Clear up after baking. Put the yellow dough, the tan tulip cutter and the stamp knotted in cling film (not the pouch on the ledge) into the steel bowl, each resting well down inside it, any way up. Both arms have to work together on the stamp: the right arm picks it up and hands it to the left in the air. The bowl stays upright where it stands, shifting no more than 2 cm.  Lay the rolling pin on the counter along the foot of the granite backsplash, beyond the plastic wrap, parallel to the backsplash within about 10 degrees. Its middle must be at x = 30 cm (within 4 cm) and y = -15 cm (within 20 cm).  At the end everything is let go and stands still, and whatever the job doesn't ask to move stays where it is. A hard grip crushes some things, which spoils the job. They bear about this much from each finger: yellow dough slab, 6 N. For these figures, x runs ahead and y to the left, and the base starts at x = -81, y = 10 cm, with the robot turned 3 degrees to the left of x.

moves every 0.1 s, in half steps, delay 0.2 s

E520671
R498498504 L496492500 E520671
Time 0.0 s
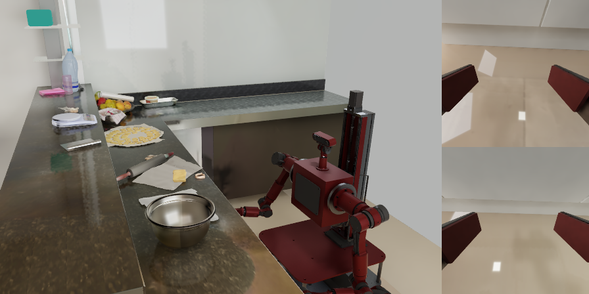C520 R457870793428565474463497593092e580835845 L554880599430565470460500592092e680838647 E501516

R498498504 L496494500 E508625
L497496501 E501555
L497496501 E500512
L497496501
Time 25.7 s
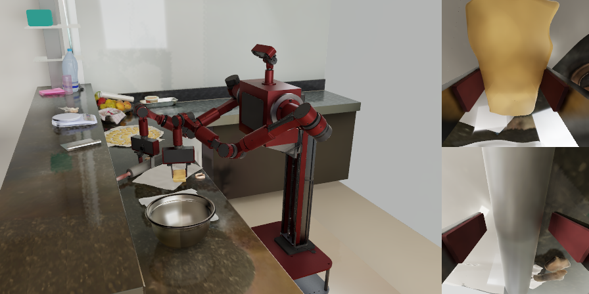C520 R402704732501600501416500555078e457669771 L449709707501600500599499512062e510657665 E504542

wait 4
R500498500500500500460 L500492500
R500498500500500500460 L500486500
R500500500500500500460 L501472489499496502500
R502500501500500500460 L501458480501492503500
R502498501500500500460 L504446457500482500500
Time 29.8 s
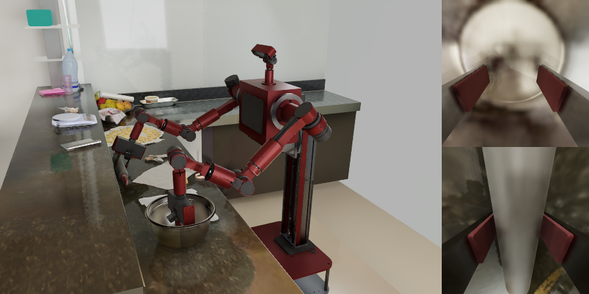C520 R368704726456588484418453468050e455676780 L465708570501600500453501588062e525670602 E504542

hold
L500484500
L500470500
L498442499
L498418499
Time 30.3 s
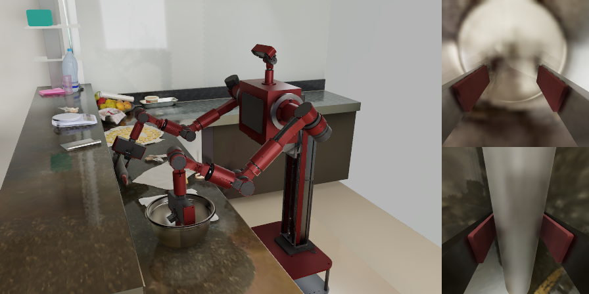C520 R368704726456588484418453468050e456676780 L465705570502600500453501588061e524668602 E504542

L497396501
L498382504
L496396522501508503500
L493412541501516503500
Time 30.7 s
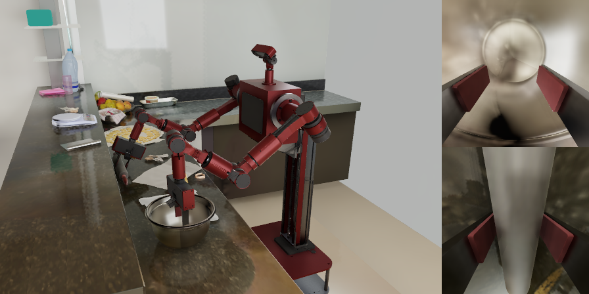C520 R368704726456588484418453468050e456676780 L465681570501600500454501589061e518658601 E504542

L491444572500528500500
L488470595500536500500
L487488612500542500504
L487498621500546500500
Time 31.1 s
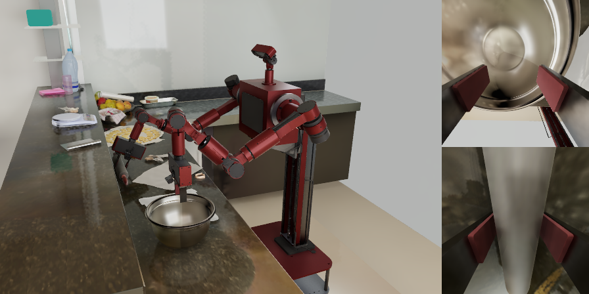C520 R368704726456588484418453468050e456676780 L463671584501600500471500596061e514653606 E504542

L485500624500546500520
L487500625501548498519
L487502625501548498500
L485502624500546500500
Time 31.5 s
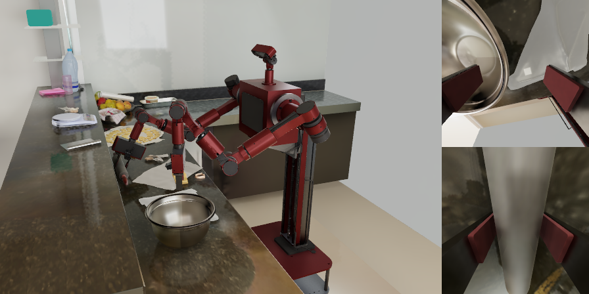C520 R368704726456588484418453468050e456676780 L460670610501600500506500600084e510655619 E504542

L486506623500546500500e492504552
L487510623502546501500e493502550
L488518622502546501500
L487522621500546500500
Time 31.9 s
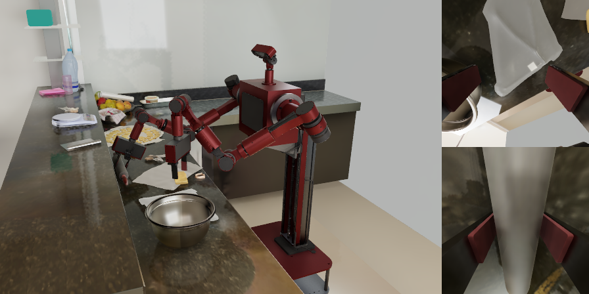C520 R368704726456588484418453468050e456676780 L457672637501600500540500591084e508656632 E504542

L487530619500546500500
L488538617500544500500
L487544614501542498500
L488548613501542498500
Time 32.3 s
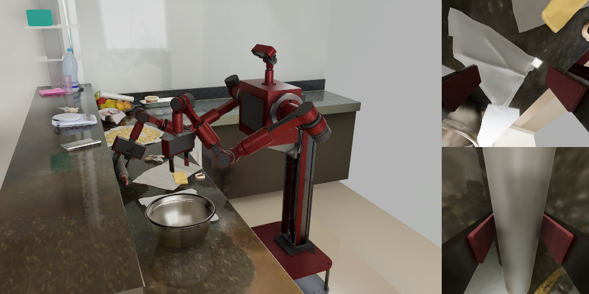C520 R368704726456588484418453468050e456676780 L454679666500600500573500569084e508658645 E504542

L489554611500542500500
L489556611500542500500
L488556608500540500500
L488558608500540500500
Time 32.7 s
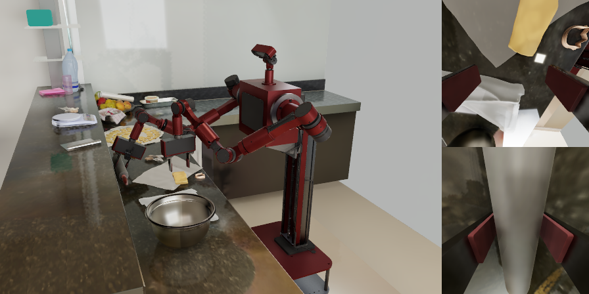C520 R368704726456588484418453468050e456676780 L451691690501600500591499542084e508657656 E504542

L495532563500522500500
L501504516
hold
hold
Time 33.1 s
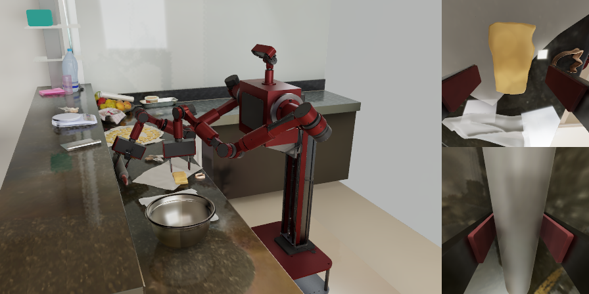C520 R368704726456588484418453468050e456676780 L450698702501600500596499528084e509656662 E504542

L498506499
L499514497
L499522497500502500500
L499530497
L499534497500502500500
L499536497
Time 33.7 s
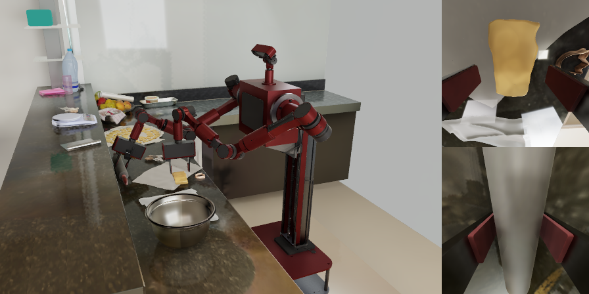C520 R368704726456588484418453468050e456676780 L450701701501600500596499528084e509658661 E504542

L498530499
L500526500
L500514500
hold
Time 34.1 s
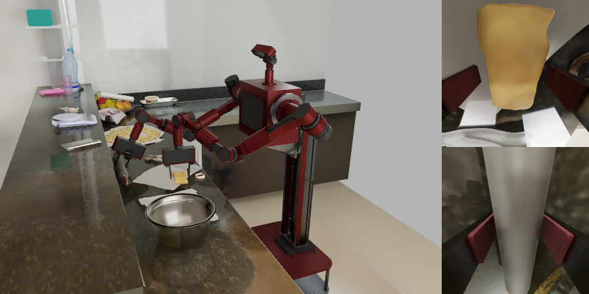C520 R368704726456588484418453468050e456676780 L450708701501600500596499527084e510661661 E504542

hold
hold
L500498500500502500495
L500498500500502500495
L500500500500500500495
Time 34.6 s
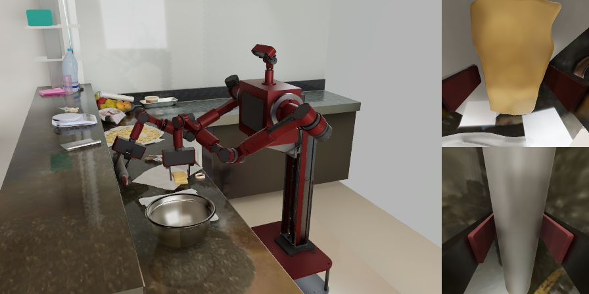C520 R368704726456588484418453468050e456676780 L450709701501600500596499527081e511661660 E504542

L502500501500500500495
L500498500500500500495
L500500500500500500495
L500500500500500500495
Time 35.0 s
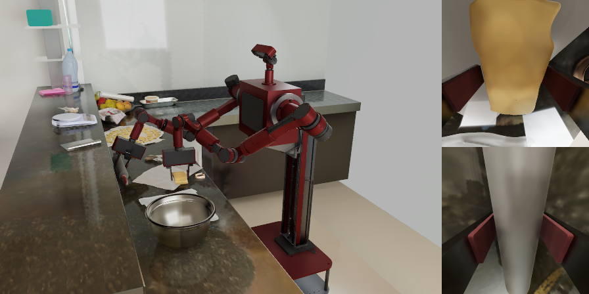C520 R368704726456588484418453468050e456676780 L450709701501600500596499526075e511661660 E504542

L500498500500500500495
L500498500500500500495
L500500500500500500495
L500500500500500500495
